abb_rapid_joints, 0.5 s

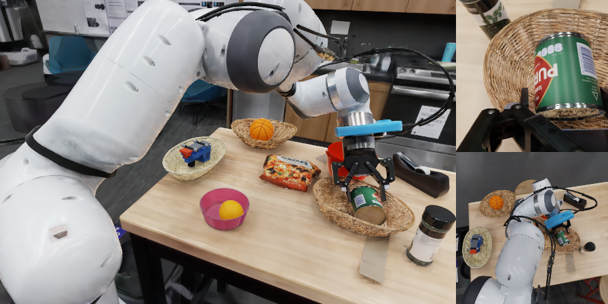R joints -16 43 -1 -77 -32 91 -25, 548 -311 46, -57 -41 -71, -38 90 -21, 74. Camera -99 -320 482, 73 47 -49, 55 -84 2
MoveAbsJ [-15.6,43.0,-0.8,-76.8,-32.2,90.6,-24.7], vmax, fine, tool0;
g_MoveTo 73.8;

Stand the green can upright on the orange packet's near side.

MoveAbsJ [-15.8,41.3,-0.7,-79.3,-32.2,91.1,-24.9], vmax, fine, tool0;
g_MoveTo 26.9;
